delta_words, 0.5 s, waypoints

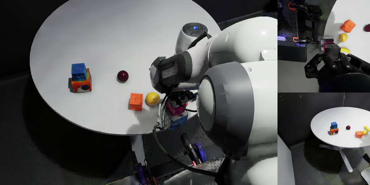R 149 856 531, -1 100 0, -44 0 90, 45. Camera 1025, 0 84 54, 100 0 0

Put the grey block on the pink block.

R right 2 down 6 away 1 tipaway 0 open 35
